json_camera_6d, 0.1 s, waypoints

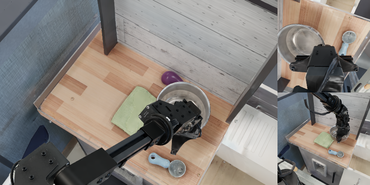R 79 80 734, 4 27 96, -25 94 -25, 6. Camera 778, 0 -39 -92
{"arm": {"position": [0.079, 0.080, 0.734], "rotation": [0.968, 0.228, -0.102, -0.247, 0.935, -0.254], "gripper": 0.006}}

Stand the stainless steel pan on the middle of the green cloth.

{"arm": {"position": [0.046, 0.077, 0.743], "rotation": [0.993, -0.105, 0.053, 0.115, 0.957, -0.266], "gripper": 0.000}}
